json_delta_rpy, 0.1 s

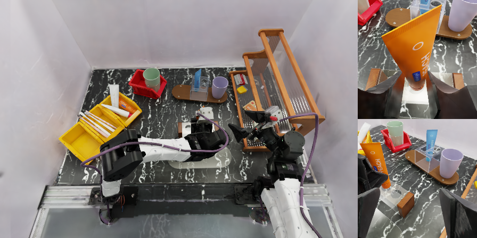R 245 -213 227, 80 60 5, 60 -80 -1, 90. L 287 -64 140, 98 7 -20, 8 -100 4, 29. Camera -123 11 849, 51 2 -86, 0 -100 -2

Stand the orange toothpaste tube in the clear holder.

{"right": {"grip": 1.00}, "left": {"position": {"x": 0.1, "y": 0.0, "z": -2.4}, "grip": 0.00}}
